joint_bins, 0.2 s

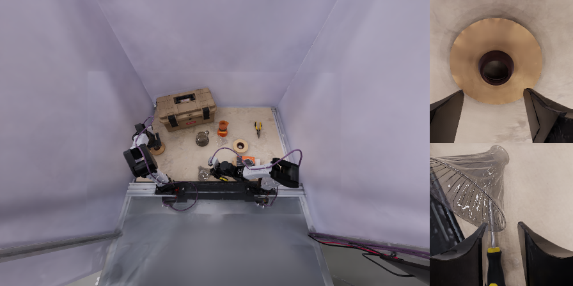R joints 72 81 24 25 4 6, 117 27 48, 32 78 -54, 91 -41 -5, 34. L joints 28 93 59 -33 3 7, 299 456 56, 36 13 -92, 34 -94 0, 69. Camera -162 16 961, 48 -1 -88, 0 -100 1

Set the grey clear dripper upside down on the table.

128 128 127 129 127 128 100 128 128 128 128 128 128 202
